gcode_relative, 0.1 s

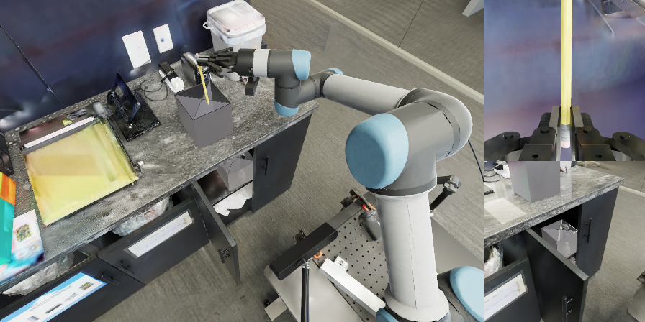R 838 210 326, 70 70 -10, -70 71 9, 7. Camera 201 475 812, 47 -29 -83, -53 -85 -1

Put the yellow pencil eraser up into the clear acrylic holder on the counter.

G91 G1 X0.0 Y0.0 Z-6.1 A0.0 B0.0 C0.0 S0.1
